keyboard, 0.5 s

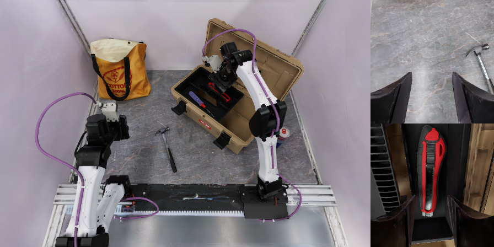R 156 778 622, -26 91 31, 68 -5 73, 47. L -295 741 399, 0 55 84, 100 0 0, 56. Camera 954, -2 87 49, 100 3 0

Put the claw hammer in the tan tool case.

R> a19 r58 s31 i8 e3 j5
